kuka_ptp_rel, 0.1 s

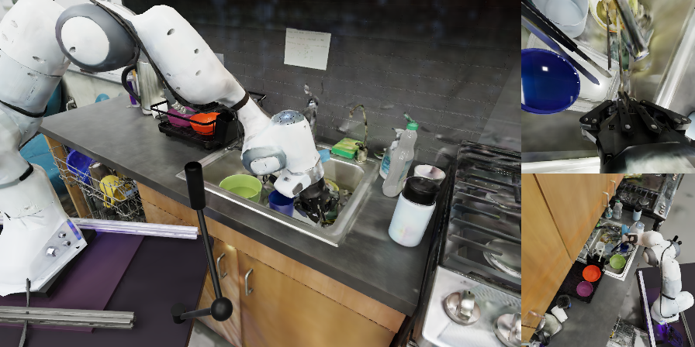R joints -78 43 -1 -101 14 165 94, 733 136 93, 35 13 -93, 93 -12 34, 8. Camera 594 -501 644, -5 84 -54, 100 7 1

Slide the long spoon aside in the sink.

PTP_REL {A1 -0.04, A2 -0.03, A3 -0.01, A4 -0.01, A5 -0.02, A6 0.09, A7 -0.03}
GRIP(20.7)
